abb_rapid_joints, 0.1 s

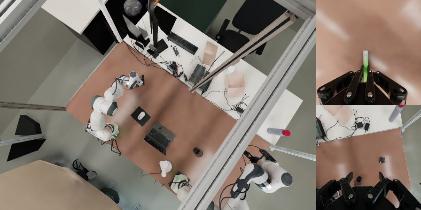R joints -4 11 -6 -76 -1 93 0, 626 -637 485, 9 -5 -99, -17 -98 3, 87. L joints 7 39 0 -105 3 144 56, 637 610 15, 0 0 -100, -77 -63 0, 14. Camera 455 166 1528, 7 5 -100, 59 -81 0
T_ROB_R: MoveAbsJ [-4.3,11.0,-5.9,-76.3,-1.1,93.0,-0.2], vmax, fine, tool0;
T_ROB_R: g_MoveTo 86.8;
T_ROB_L: MoveAbsJ [7.0,38.8,-0.2,-104.9,2.7,143.9,55.6], vmax, fine, tool0;
T_ROB_L: g_MoveTo 14.0;

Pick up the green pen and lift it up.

T_ROB_R: MoveAbsJ [-3.8,10.4,-5.6,-77.3,-1.3,93.4,0.6], vmax, fine, tool0;
T_ROB_L: MoveAbsJ [7.1,37.7,-0.4,-105.2,2.4,142.9,55.8], vmax, fine, tool0;
T_ROB_L: g_MoveTo 0.1;
